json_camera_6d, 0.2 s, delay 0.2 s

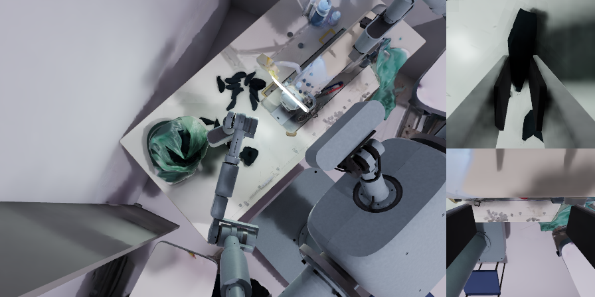R 438 -315 1068, 1 16 99, 74 -66 10, 88. L 19 -35 1325, 0 17 99, -91 42 -8, 17. Camera 1312, 0 -17 -99
{"right": {"position": [0.438, -0.315, 1.068], "rotation": [-0.671, -0.730, 0.126, 0.741, -0.664, 0.103], "gripper": 0.088}, "left": {"position": [0.019, -0.035, 1.325], "rotation": [0.424, 0.893, -0.154, -0.906, 0.417, -0.076], "gripper": 0.017}}

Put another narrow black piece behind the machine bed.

{"right": {"position": [0.438, -0.315, 1.068], "rotation": [-0.672, -0.730, 0.124, 0.741, -0.664, 0.103], "gripper": 0.088}, "left": {"position": [0.021, -0.048, 1.301], "rotation": [0.453, 0.884, -0.111, -0.891, 0.450, -0.053], "gripper": 0.012}}
